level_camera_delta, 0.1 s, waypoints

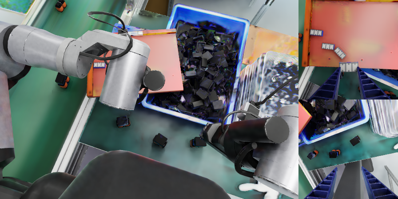R 174 575 64, -8 98 19, 81 18 -56, 57. L -59 586 271, -6 90 43, 99 0 14, 37. Camera 835, 0 95 32, 100 0 0

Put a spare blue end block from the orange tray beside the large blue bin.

R500500500500500500501 L509517488500500500488
